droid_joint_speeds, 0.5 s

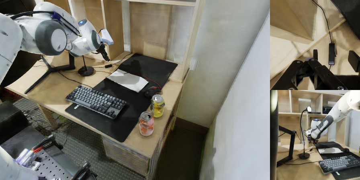R joints 16 58 7 -69 -30 156 -104, 821 305 98, 53 6 -85, -48 -80 -35, 60. Camera 83 -451 629, 64 44 -64, 56 -83 -1

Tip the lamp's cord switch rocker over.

done
